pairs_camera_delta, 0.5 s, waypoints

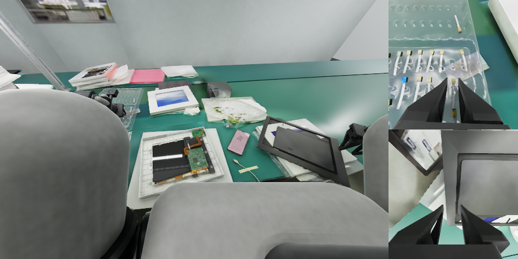R 578 77 427, 1 68 74, -84 -39 37, 35. L -424 -95 677, -3 7 100, 100 -2 3, 22. Base. Camera 447, 0 -69 -72

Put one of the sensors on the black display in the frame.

R: rotation rx=+0.0 ry=+0.0 rz=-0.1 grip=+1 | L: position x=-1 y=+1 z=+5 rotation rx=+0.5 ry=-0.1 rz=+0.0 grip=-1 | base forward=+0 left=+0 turn_left=+0.0
